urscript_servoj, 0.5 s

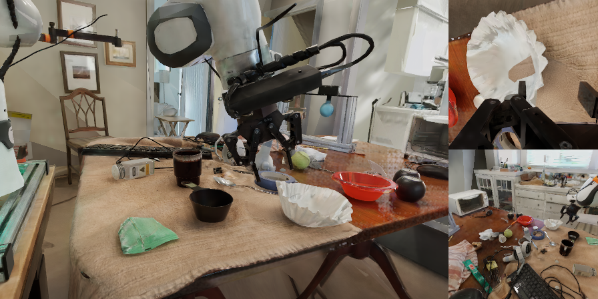R joints -66 17 34 -140 9 175 -116, 500 -285 103, 39 -6 -92, -87 30 -38, 61. Camera 199 -655 243, 46 86 -22, 89 -45 6
servoj([-1.1440, 0.2999, 0.5923, -2.4366, 0.1547, 3.0458, -2.0208])
rq_move(78)

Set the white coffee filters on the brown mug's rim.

servoj([-1.1370, 0.3195, 0.5864, -2.4312, 0.1534, 3.0838, -2.0387])
rq_move(76)
